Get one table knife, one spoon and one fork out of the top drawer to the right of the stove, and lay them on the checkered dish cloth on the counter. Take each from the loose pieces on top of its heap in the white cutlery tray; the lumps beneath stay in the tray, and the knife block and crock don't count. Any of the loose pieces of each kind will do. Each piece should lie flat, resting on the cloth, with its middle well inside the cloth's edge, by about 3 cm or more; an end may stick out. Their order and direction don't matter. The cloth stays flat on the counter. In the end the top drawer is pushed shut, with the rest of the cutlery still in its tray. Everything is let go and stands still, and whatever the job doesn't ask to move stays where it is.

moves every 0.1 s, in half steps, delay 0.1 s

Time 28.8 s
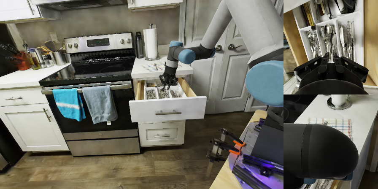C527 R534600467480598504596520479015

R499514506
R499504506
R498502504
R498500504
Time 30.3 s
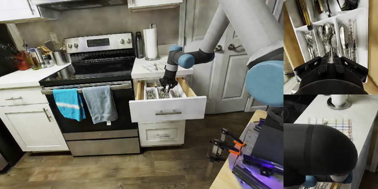C527 R534607468480598504596520479015

R502526500
R500520502
R498514502
R498512502
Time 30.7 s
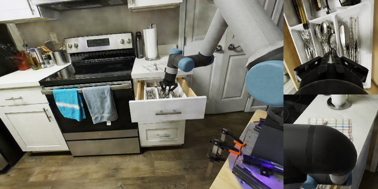C527 R533612468480598504596520479015

R500508500
R500506500
R500506500
R500506500
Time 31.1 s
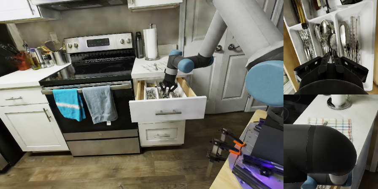C527 R533613468480598504596520479015

hold
hold
R500500500500500502485
R500500500500500502485
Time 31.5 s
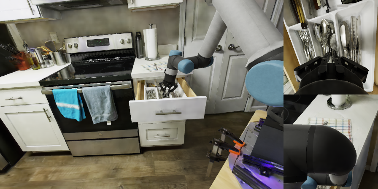C527 R533614468480598504596521479015

R500500498500500500486
R502502498498500500492
R502502498498500500492
R500500500500500500492
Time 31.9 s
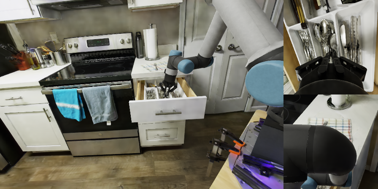C527 R533614468480598504595521479008

hold
hold
hold
hold
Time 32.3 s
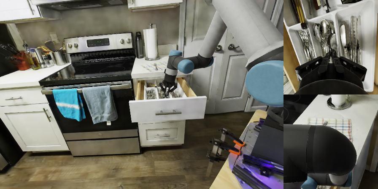C527 R533614468480598504595521479008

R494494499
R488488497
R481482496
R480476498
R484460502
R490444505
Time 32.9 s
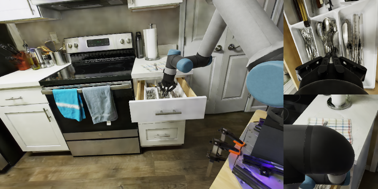C527 R531612467480598504596520478008

R495440507
R496448504
R496468502
R498482502
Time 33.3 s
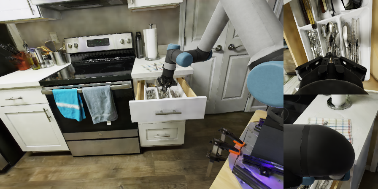C527 R530604467480598504595520478008

R498492502
R498492502
R498492502
R498492502
R498494500
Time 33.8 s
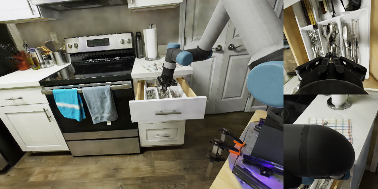C527 R530602468480598504595520478008

hold
hold
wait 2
R500482500499498494492
R502464500497494488492
